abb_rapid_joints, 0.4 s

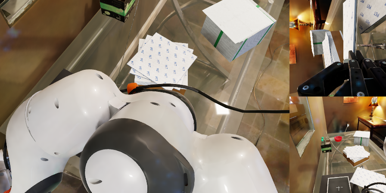R joints 23 58 51 -103 -75 59 77, 369 306 107, 43 -85 -31, -16 26 -95, 6. Camera 151 201 801, 45 -6 -89, -3 -100 6
MoveAbsJ [22.7,57.7,51.0,-103.0,-75.4,58.6,77.0], vmax, fine, tool0;
g_MoveTo 6.2;

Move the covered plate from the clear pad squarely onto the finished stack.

MoveAbsJ [22.2,64.9,47.3,-83.9,-58.2,50.3,87.8], vmax, fine, tool0;
g_MoveTo 0.1;
